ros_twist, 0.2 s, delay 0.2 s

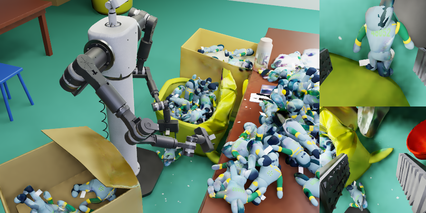R 599 -19 490, 24 77 -59, 60 -59 -53, 46. L 268 215 242, 12 1 -99, -98 -14 -12, 80. Camera 824 -1538 1767, -28 78 -56, 94 34 0

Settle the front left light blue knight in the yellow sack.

right_twist: {linear: {x: 0.000, y: 0.000, z: 0.000}, angular: {x: 0.00, y: 0.00, z: 0.00}}
right_gripper: {position: 0.044}
left_twist: {linear: {x: 0.000, y: 0.001, z: -0.017}, angular: {x: 0.00, y: 0.00, z: 0.00}}
left_gripper: {position: 0.080}
